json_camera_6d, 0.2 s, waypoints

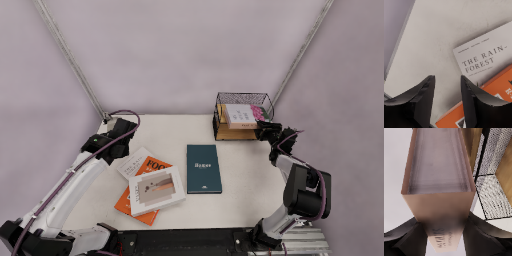R 342 -23 854, -15 -68 72, -6 73 68, 39. L -325 98 676, -53 -2 85, 84 -14 52, 36. Camera 836, 3 -64 -77
{"right": {"position": [0.342, -0.023, 0.854], "rotation": [0.986, -0.061, 0.152, -0.059, 0.734, 0.676], "gripper": 0.039}, "left": {"position": [-0.325, 0.098, 0.676], "rotation": [-0.113, -0.989, -0.092, 0.842, -0.144, 0.520], "gripper": 0.036}}

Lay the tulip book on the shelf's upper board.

{"right": {"position": [0.342, -0.042, 0.859], "rotation": [0.991, -0.065, 0.114, -0.038, 0.690, 0.723], "gripper": 0.034}, "left": {"position": [-0.325, 0.098, 0.676], "rotation": [-0.113, -0.989, -0.092, 0.842, -0.144, 0.520], "gripper": 0.036}}
